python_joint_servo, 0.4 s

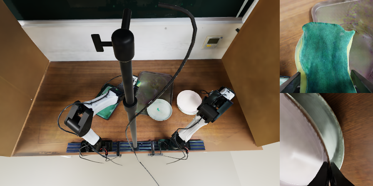R joints -51 115 79 -61 -17 -20, 253 -478 56, 15 27 -95, -47 -82 -31, 3. L joints -37 91 59 -12 -9 -7, 365 9 159, 65 -30 -69, -41 -91 0, 57. Camera -169 -26 1000, 50 -1 -87, -2 -100 0
right.servo_j([-0.895, 2.000, 1.373, -1.073, -0.290, -0.356])
right.gripper.move(0.003)
left.servo_j([-0.641, 1.588, 1.026, -0.203, -0.154, -0.125])
left.gripper.move(0.057)

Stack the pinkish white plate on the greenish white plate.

right.servo_j([-0.912, 2.053, 1.384, -1.057, -0.295, -0.355])
right.gripper.move(0.000)
left.gripper.move(0.054)
